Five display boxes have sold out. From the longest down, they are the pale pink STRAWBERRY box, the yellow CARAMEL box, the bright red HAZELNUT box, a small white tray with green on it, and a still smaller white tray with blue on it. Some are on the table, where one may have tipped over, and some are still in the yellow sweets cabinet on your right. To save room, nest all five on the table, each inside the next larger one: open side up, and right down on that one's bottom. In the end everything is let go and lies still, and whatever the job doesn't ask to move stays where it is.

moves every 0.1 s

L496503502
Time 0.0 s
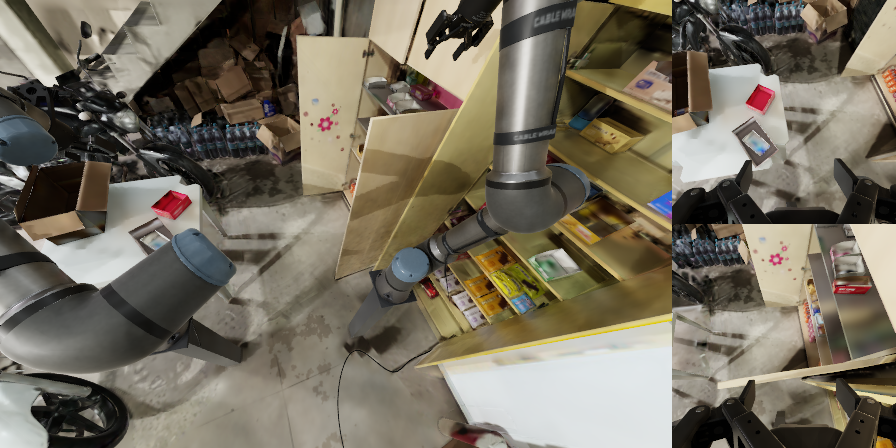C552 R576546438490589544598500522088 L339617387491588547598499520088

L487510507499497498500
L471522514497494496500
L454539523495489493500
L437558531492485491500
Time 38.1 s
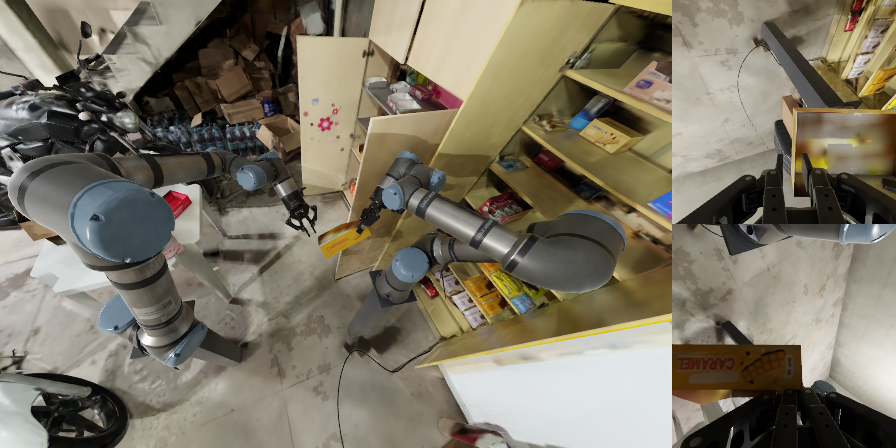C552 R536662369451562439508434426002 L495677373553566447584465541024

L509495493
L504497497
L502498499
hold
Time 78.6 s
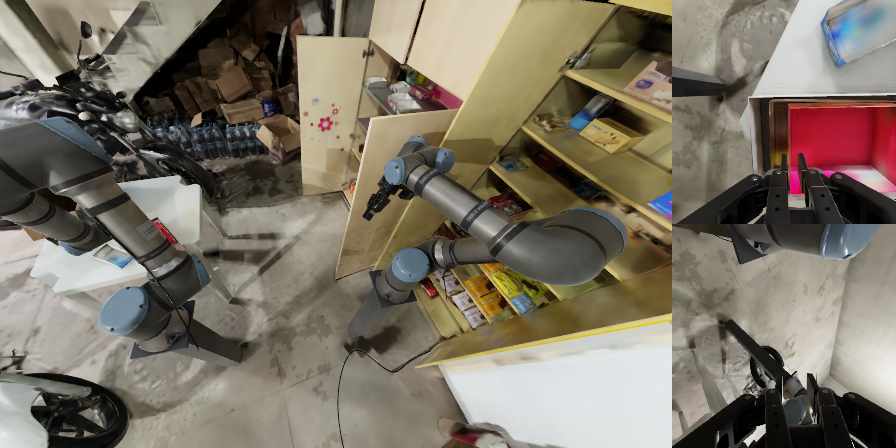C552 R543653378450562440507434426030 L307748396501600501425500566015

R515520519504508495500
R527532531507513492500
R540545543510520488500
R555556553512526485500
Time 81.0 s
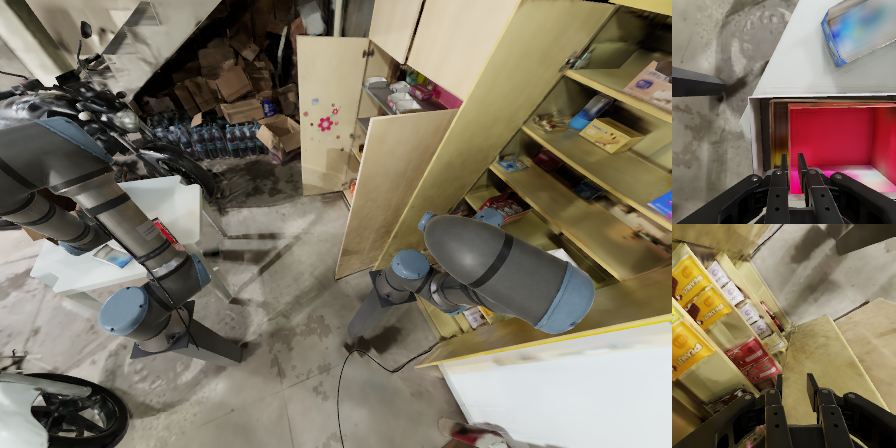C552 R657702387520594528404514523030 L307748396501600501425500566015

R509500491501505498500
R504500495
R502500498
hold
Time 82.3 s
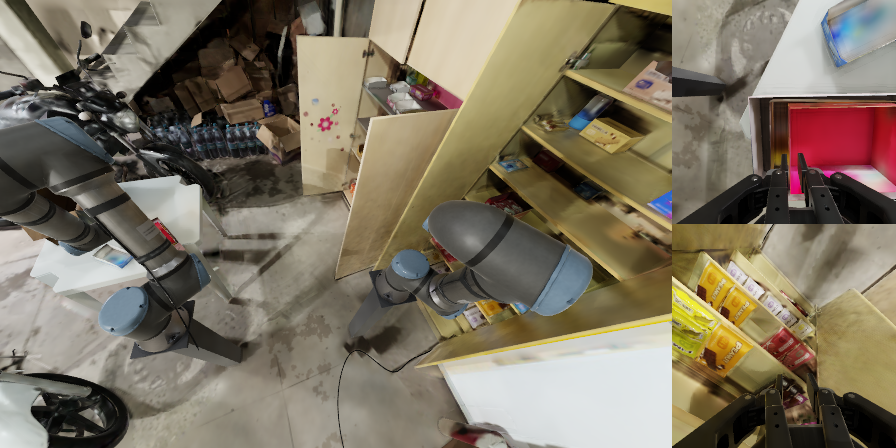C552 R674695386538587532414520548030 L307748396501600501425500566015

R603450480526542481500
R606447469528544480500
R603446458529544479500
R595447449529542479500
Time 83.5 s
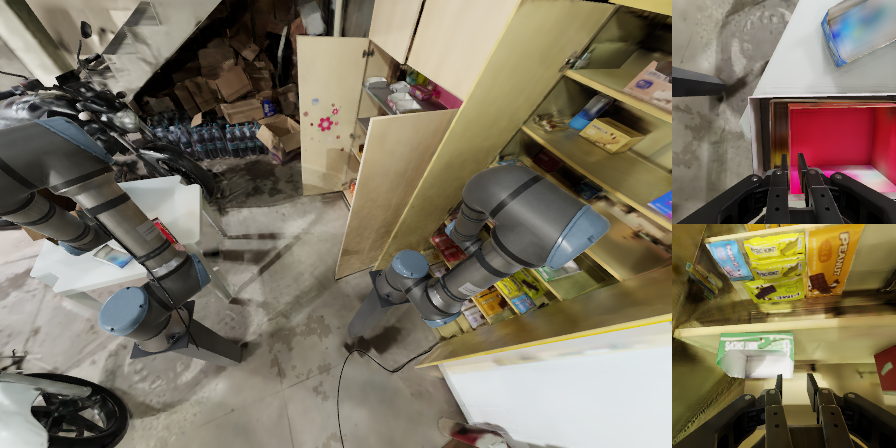C552 R722670362585549520477500597030 L307748396501600501425500566015

R502499499
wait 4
R504502502
R509504503
R513506504
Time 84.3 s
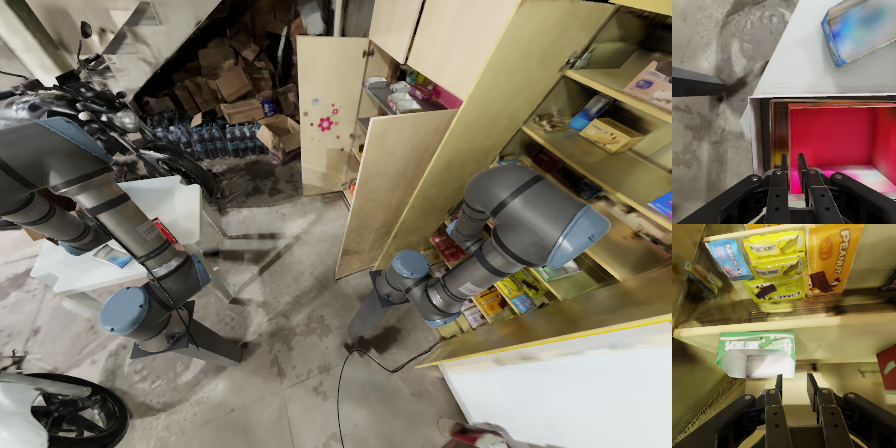C552 R723670362585549520477500597030 L307748396501600501425500566015

R515507504
R517508504
R517508504
R517509504
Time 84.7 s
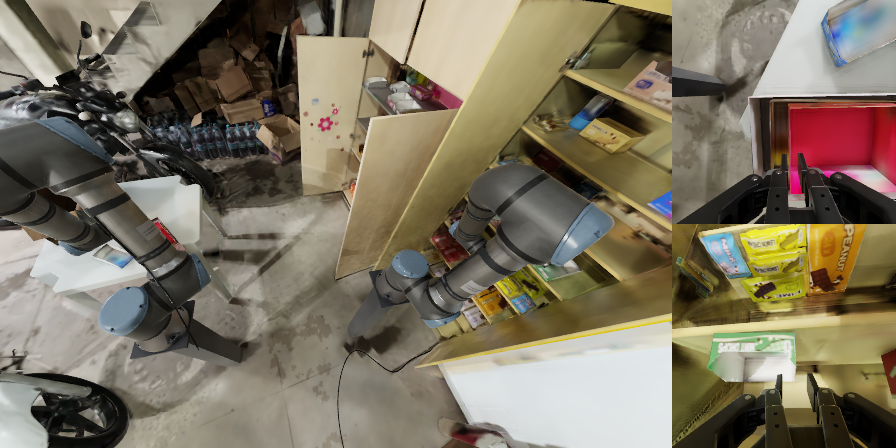C552 R727672363585549520477500597030 L307748396501600501425500566015

R517510504
R517510504
R516511504
R512508503
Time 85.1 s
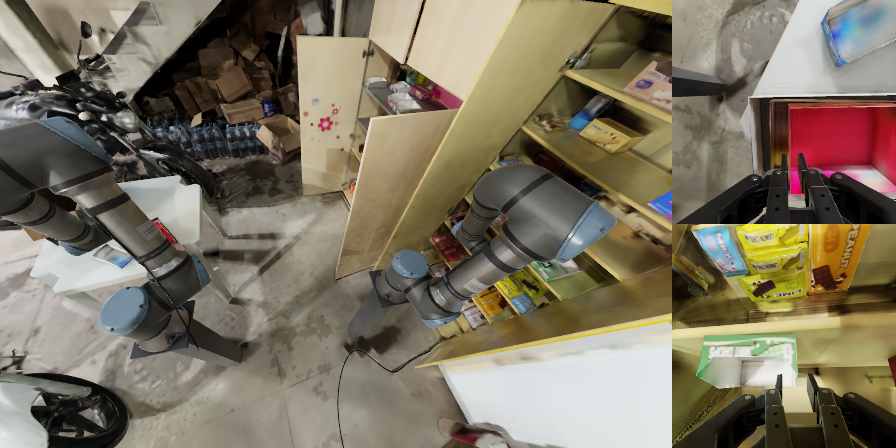C552 R731675364585549520477500597030 L307748396501600501425500566015

R511508503
R511507503
R510506502
R510506502
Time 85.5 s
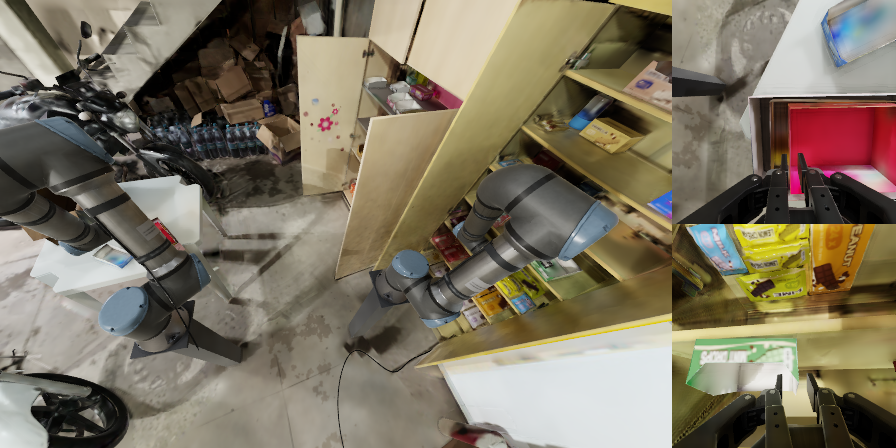C552 R734676364585549520477500597030 L307748396501600501425500566015

R509506502
R507504502
R505503501500500499470
R503501501500500499470
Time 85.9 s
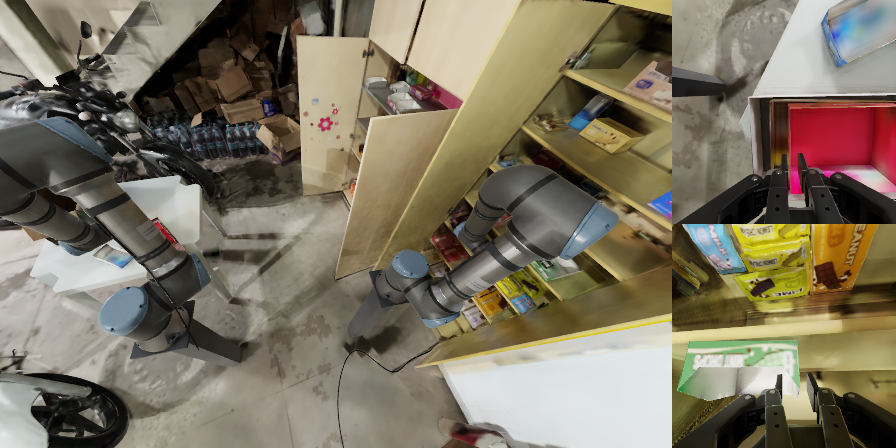C552 R735678365585549520477500597030 L307748396501600501425500566015

R502500500500500499470
hold
R500499500500500500481
R500499500500500500495
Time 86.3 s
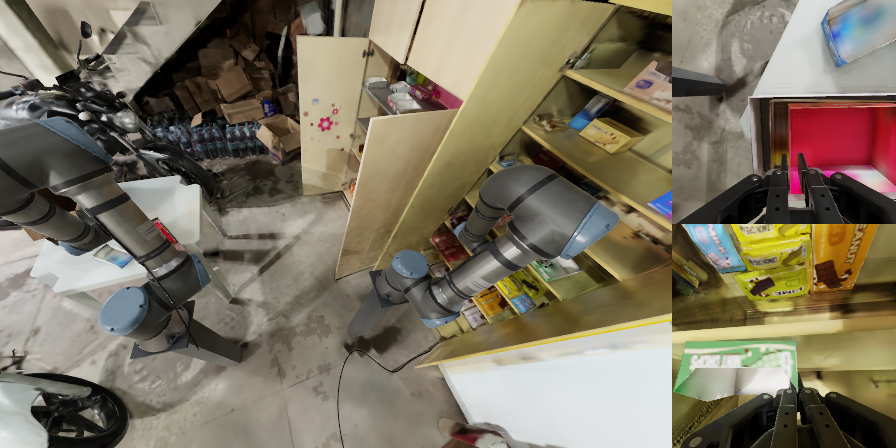C552 R736678365585549520477500597003 L307748396501600501425500566015

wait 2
R496497499
R493495498
R490494497
R488494497
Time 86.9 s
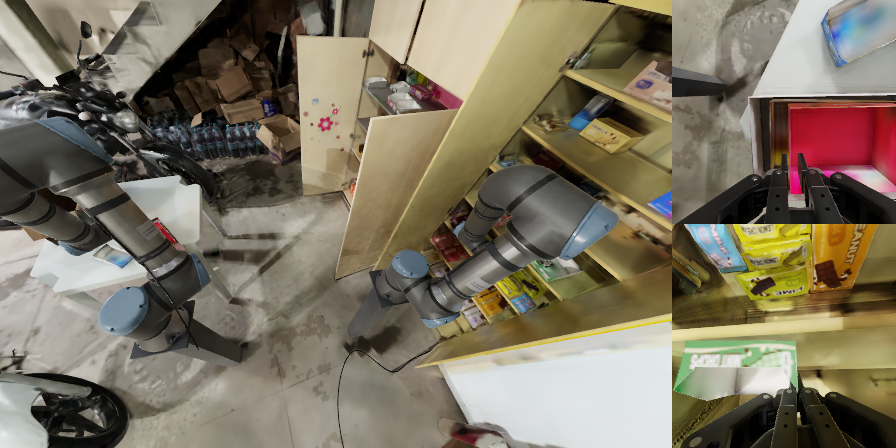C552 R735677364585548520477500597003 L307748396501600501425500566015

R487493498
R486493498
R489494498
R492496499
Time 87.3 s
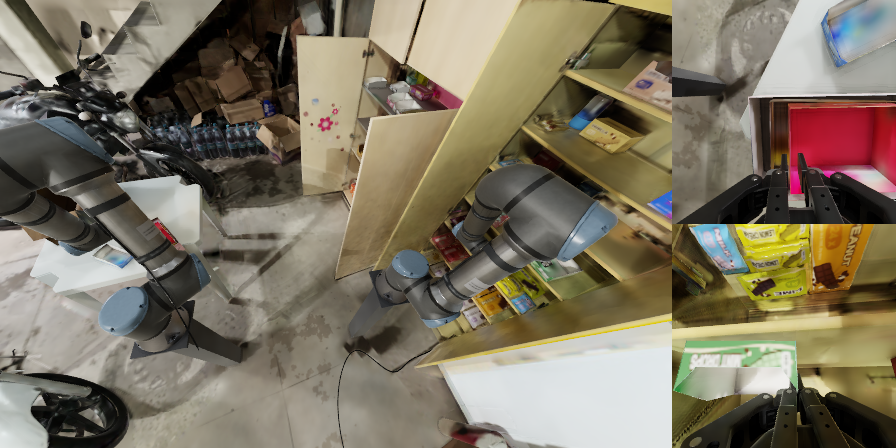C552 R732675364585548520477500597003 L307748396501600501425500566015

R495498499
R497500500
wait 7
R499499501
R495496504499498501498
R488493509498496503498
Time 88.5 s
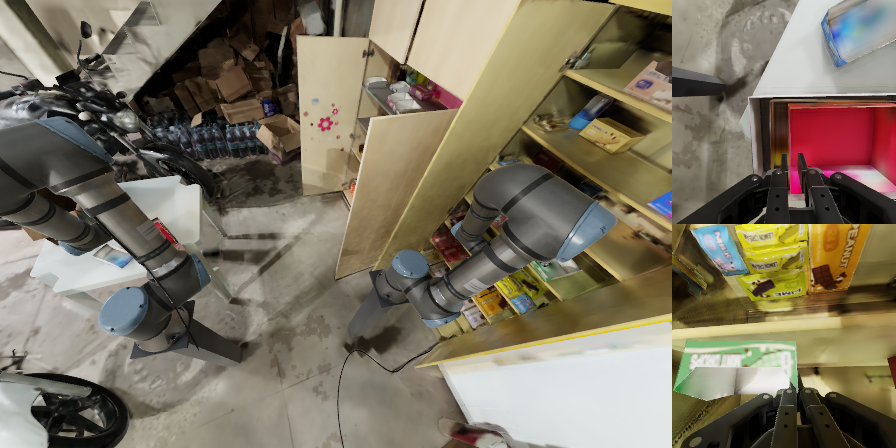C552 R730674364585549520477500597002 L307748396501600501425500566015

R479489515497493505498
R469485521496490507498
R458483525495487509498
R446482527494484510498
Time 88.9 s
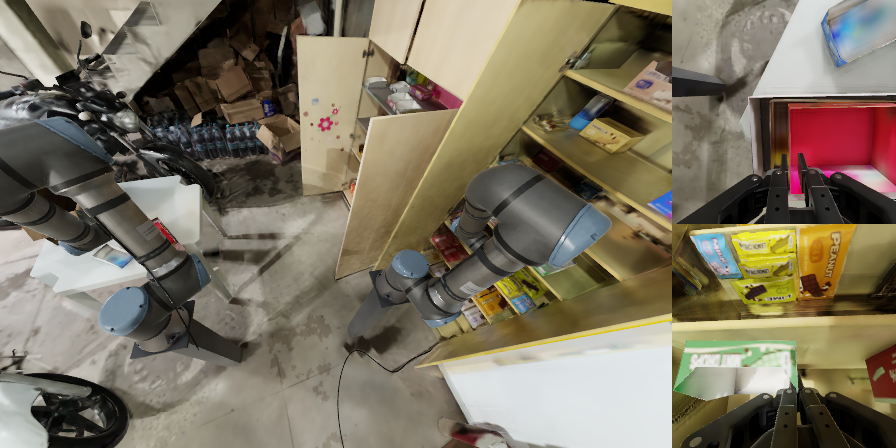C552 R724671369581554525470501595002 L307748396501600501425500566015

R435483527493481512498
R424485525493479513498
R415489522493478514498
R407494517493477514498
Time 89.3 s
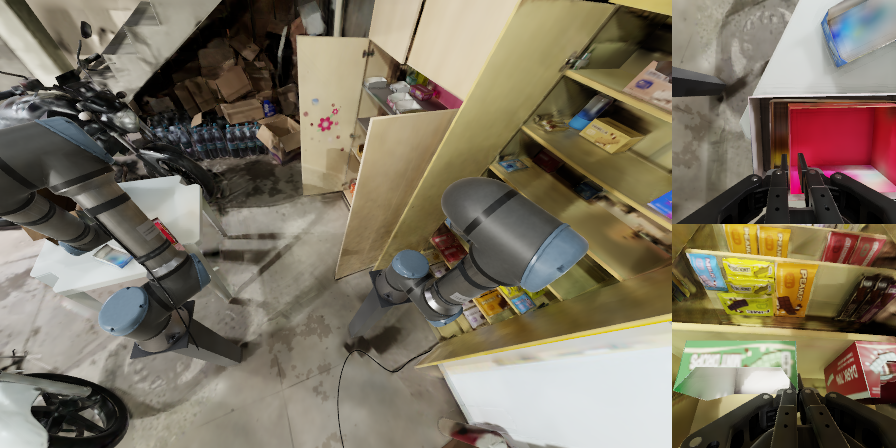C552 R707667375570563534454503589002 L307748396501600501425500566015

R401500512492476515498
R397506506492476515498
R395512501492476515498
R396517496493477515498
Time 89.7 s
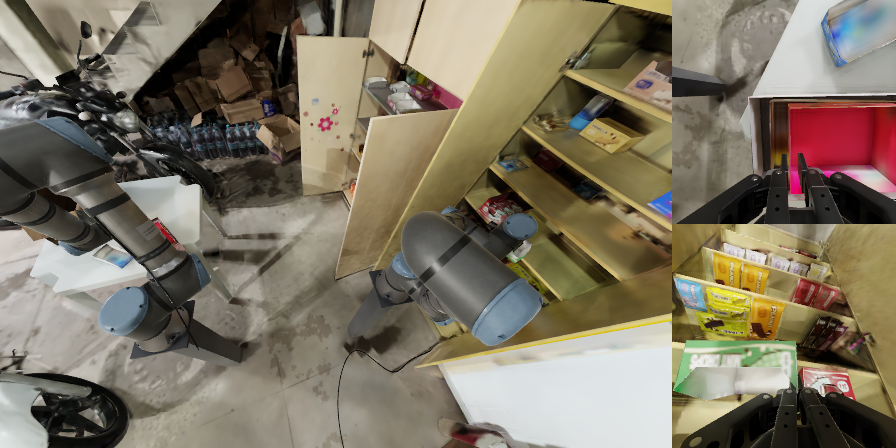C552 R683667377554573542437501578002 L307748396501600501425500566015

R400522492493478514498
R406525488494479513498
R415526486495481512498
R425526486495483511498
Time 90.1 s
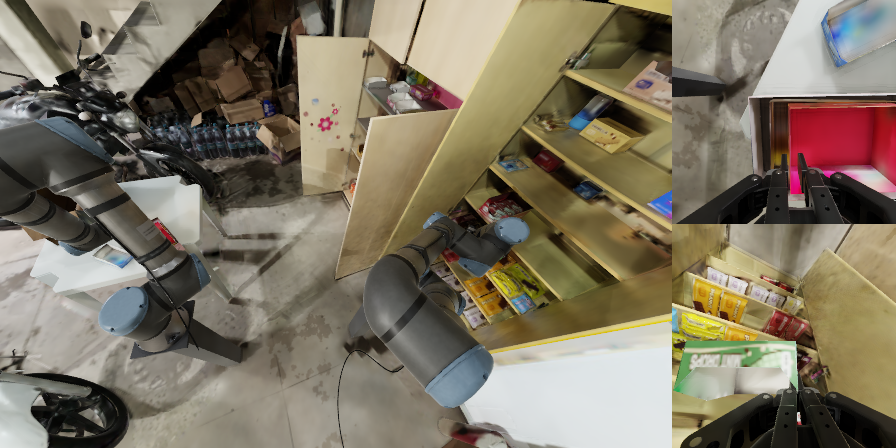C552 R662671376539580546426498567002 L307748396501600501425500566015

R436524486496485509498
R449521488497488508498
R463516491498491506498
R477511494498495504498
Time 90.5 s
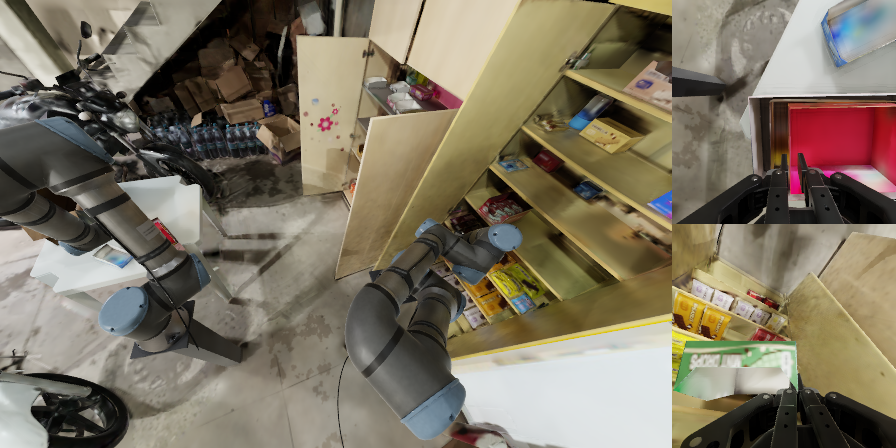C552 R647677372527584547419493558002 L307748396501600501425500566015

R487507497499497502498
R493504498
R496502499
R498501499
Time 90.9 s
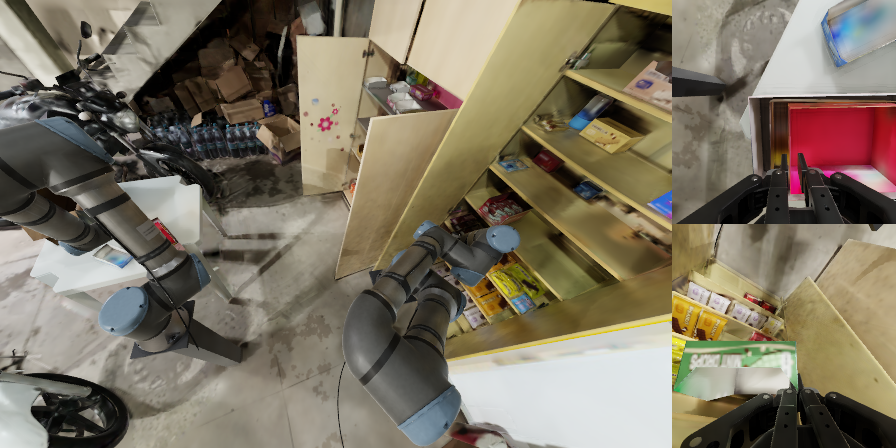C552 R644678372525585547418493556002 L307748396501600501425500566015

hold
hold
R499500501
R497500506500498501498
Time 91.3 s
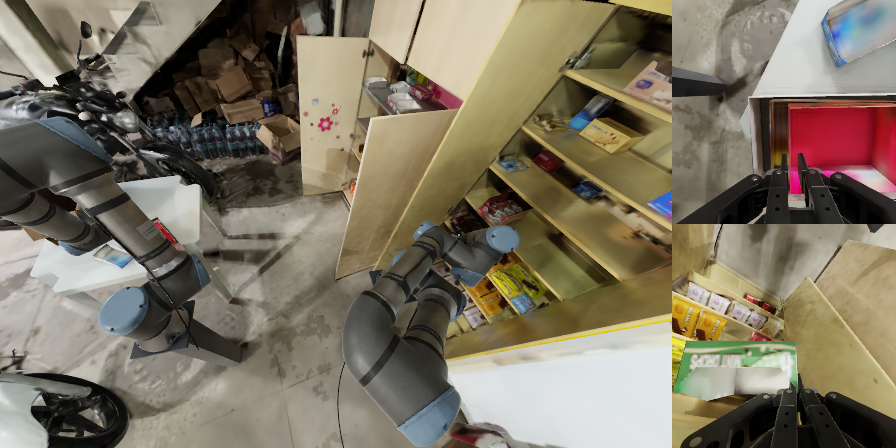C552 R644679372525585547418493556002 L307748396501600501425500566015

R493500513499496502498
R488500522499493504498
R481500531498489506498
R474499539498486507498
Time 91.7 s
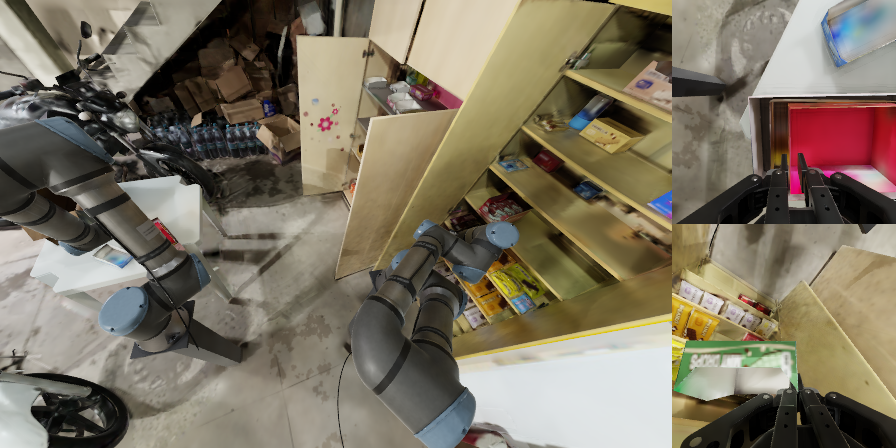C552 R641679376520586547415491552002 L307748396501600501425500566015

R466499546497483508498
R457499551496480509498
R448499554495478510498
R438499556493476511498
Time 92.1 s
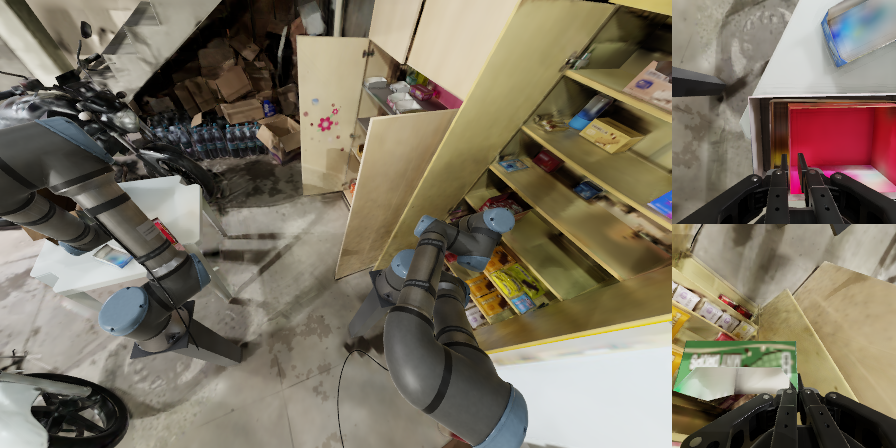C552 R632679388506588547409486538002 L307748396501600501425500566015

R428498555492474511498
R419498553490472511498
R410498548489471510498
R402498541487469509498
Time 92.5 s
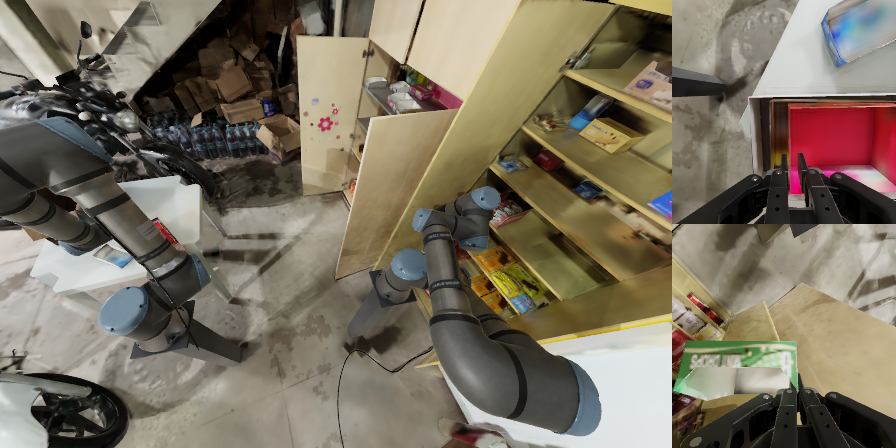C552 R613679401487591539404479518002 L307748396501600501425500566015

R395498532486468508498
R390498522484468507498
R387498512483468505498
R385498500483468503498
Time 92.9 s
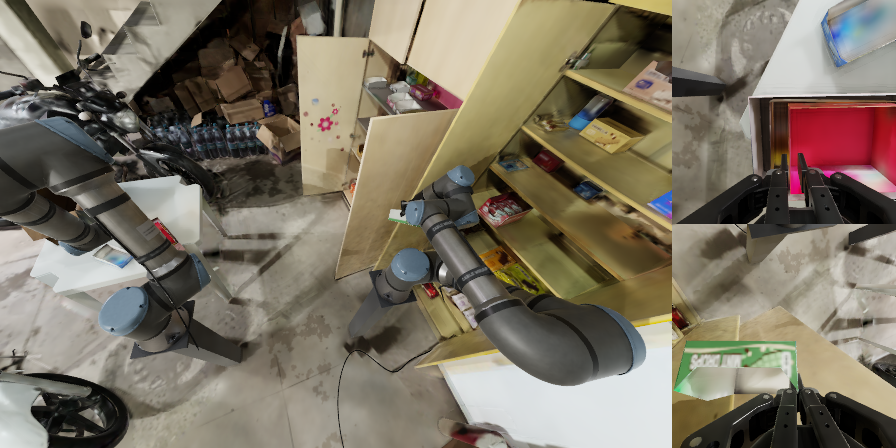C552 R588679408473594522404474495002 L307748396501600501425500566015

R385498489483467501498
R388498477483468499498
R392498466483468497498
R398497457484469495498
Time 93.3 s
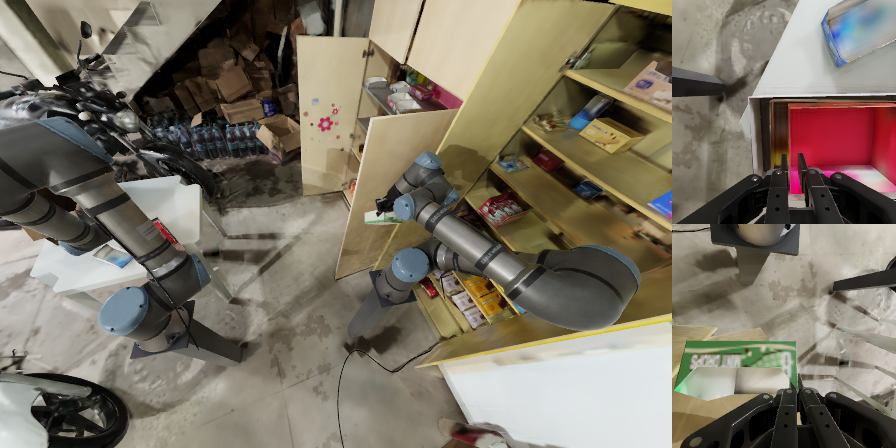C552 R561678404470595500408471473002 L307748396501600501425500566015

R405497449485470493498
R414497442487471492498
R423498438488473491498
R432498435490474491498
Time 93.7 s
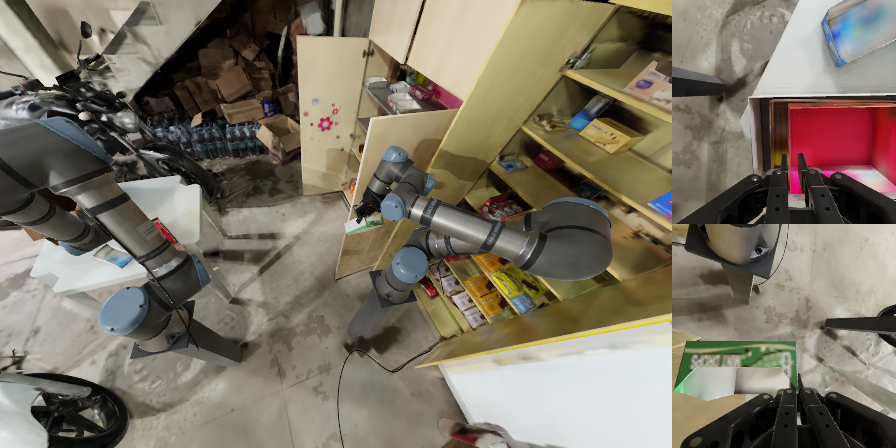C552 R539678391478596482415473454002 L307748396501600501425500566015

R442498435491476491498
R451498437493478491498
R459498441494481491498
R467498447496483492498
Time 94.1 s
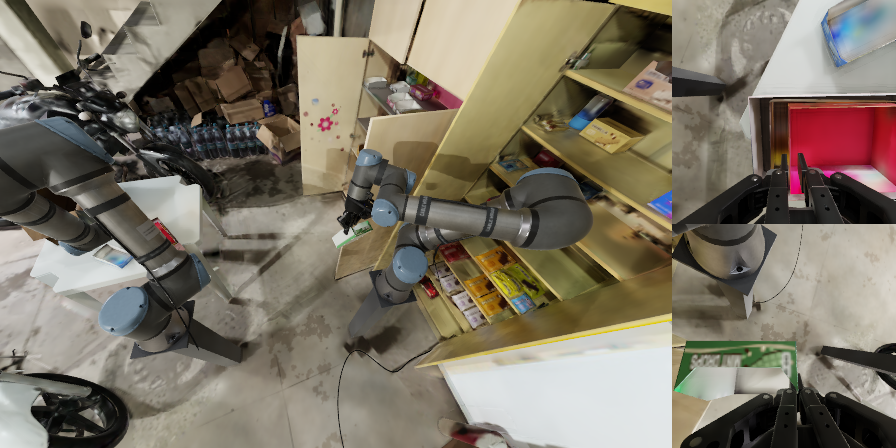C552 R527678376490596473423475441002 L307748396501600501425500566015

R474498454497486493498
R481498463498489495498
R487498473498492496498
R491499483499495498498
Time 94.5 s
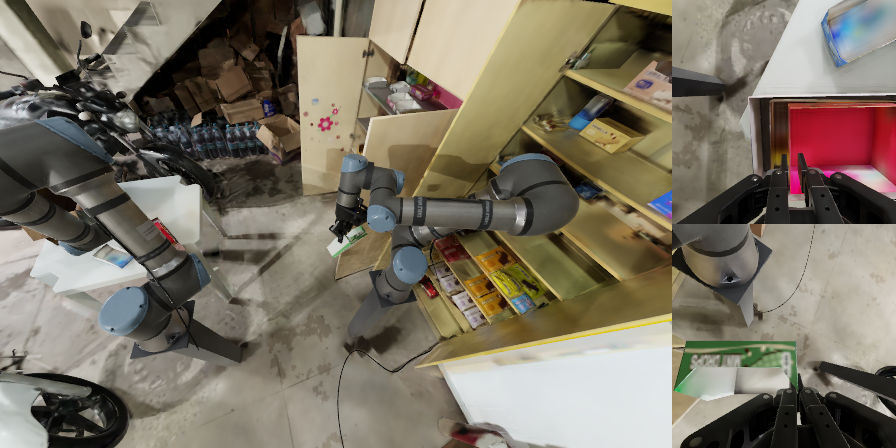C552 R522677367498596470429478434002 L307748396501600501425500566015

R495499491499497499498
R497499495
R498499498
R498499499
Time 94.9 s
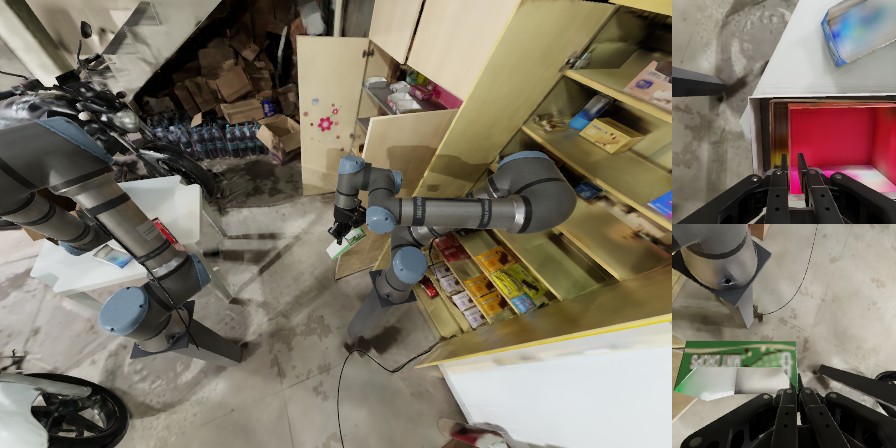C552 R521677365499595470430478432002 L307748396501600501425500566015

hold
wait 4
L504500503501501499500
L513501511501504497500
L529501523501509493500
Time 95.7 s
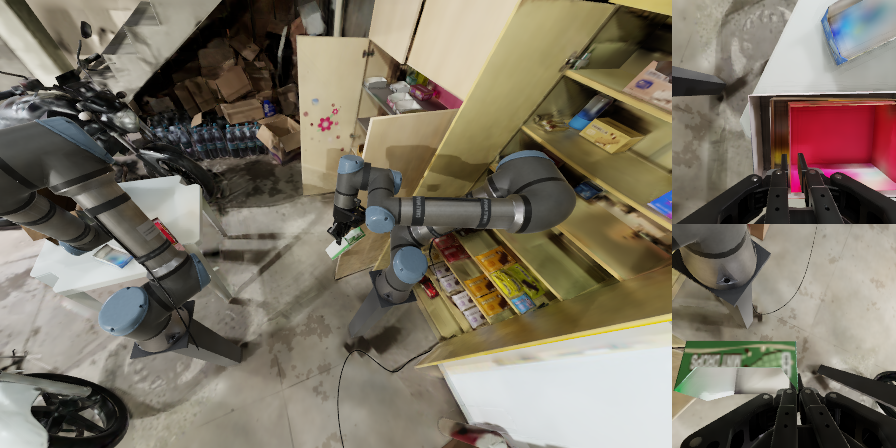C552 R520677365499595470430478432002 L308748397502600501426501567015

L549501537501515489500
L572500551502522484500
L596497561502528480500
L621492567502533475500
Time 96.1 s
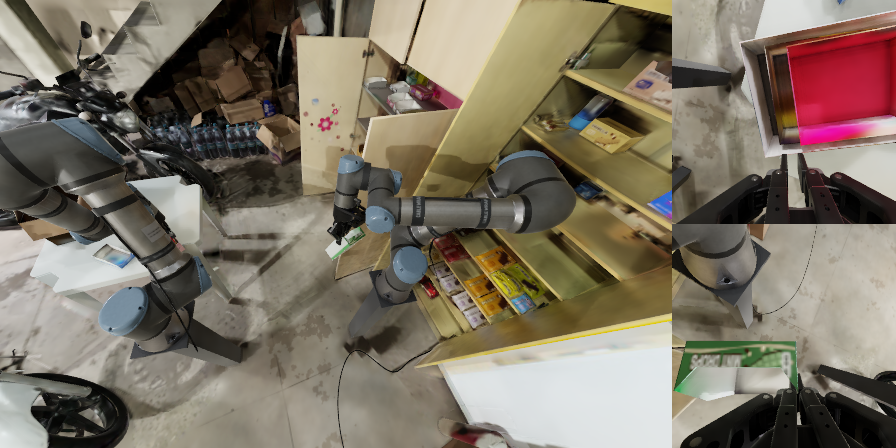C552 R520677365499595470430478432002 L324748408514599501438508578015

L600493552501527480500
L618487551501530477500
L638481547500533475500
L613483536500526479500
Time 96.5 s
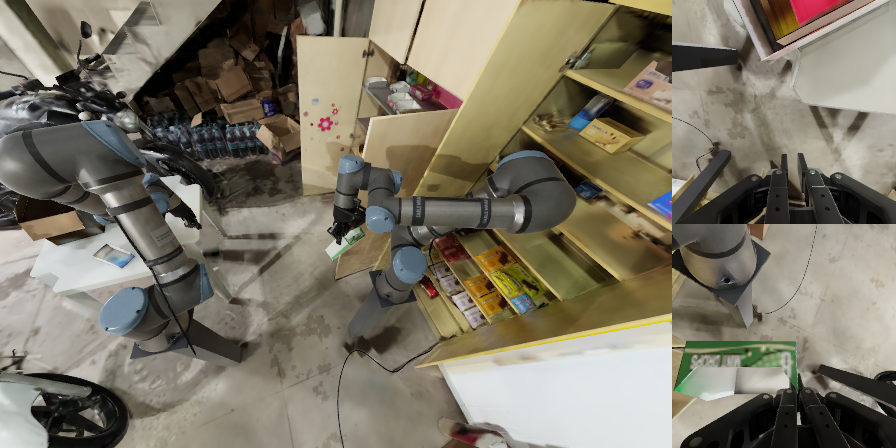C552 R520677365499595470430478432002 L352745422532595496462517591015

L637476533499530476500
L603481521499522482500
L630472517499526477500
L600478511499520483500
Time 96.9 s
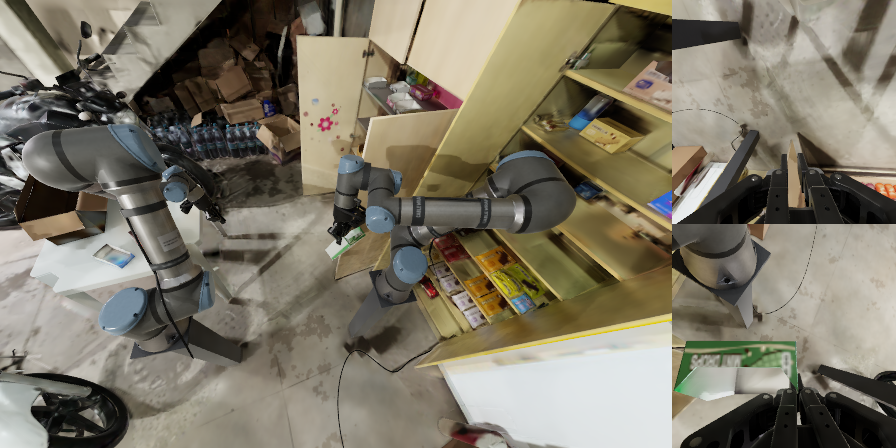C552 R520677365499595470430478432002 L377741428545588488484521596015

L631468505497525478500
L601474502498519483500
L632463494496524478500
L602470493497518483500
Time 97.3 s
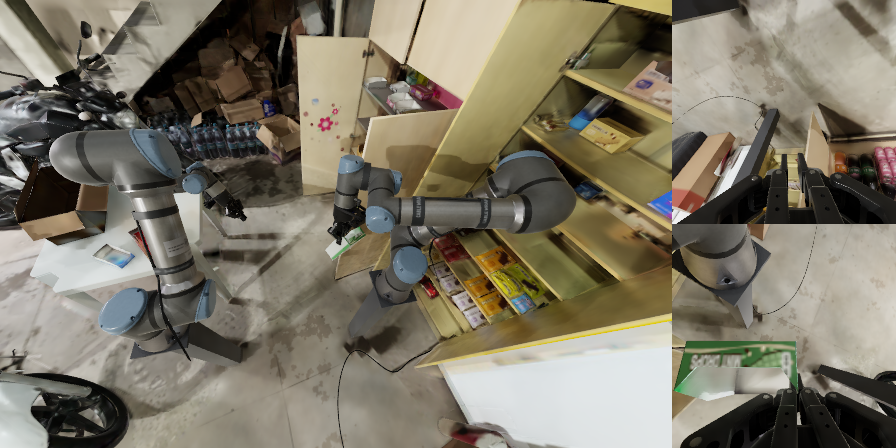C552 R520677365499595470430478432002 L409733429557578475508524597015

L631459483495522478500
L600468485496517483500
L627456473494520479500
L597465478495515485500
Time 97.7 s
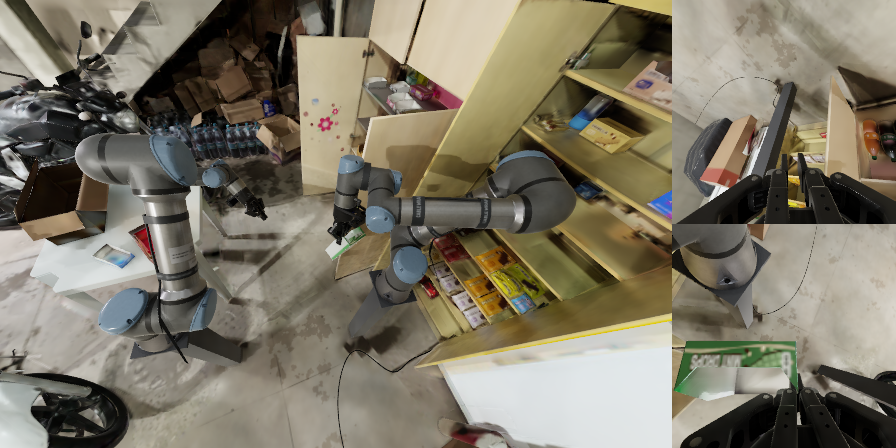C552 R521677365499595470430478432002 L433725426563569464525525593015

L622454465493518481500
L593464471494514486500
L614454457492517483500
L629445444491518481500
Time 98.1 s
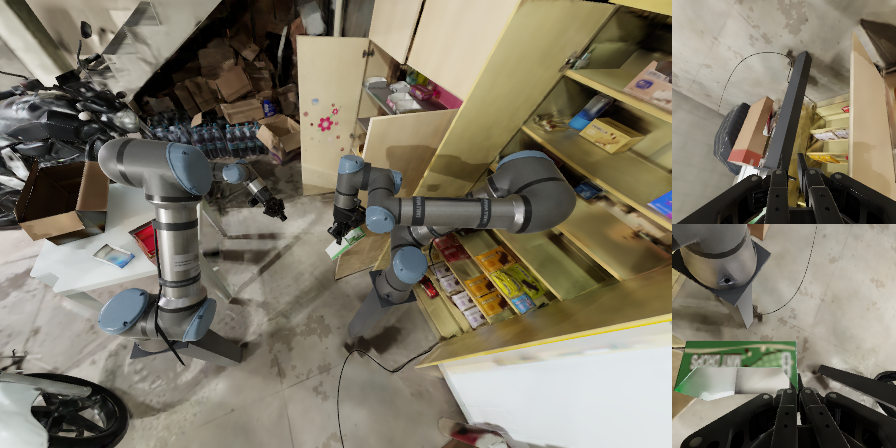C552 R521677365499595470430478432002 L463714417566556450544525586015

L605455452492515484500
L614449442491515483500
L613447435491514484500
L589458447492511488500
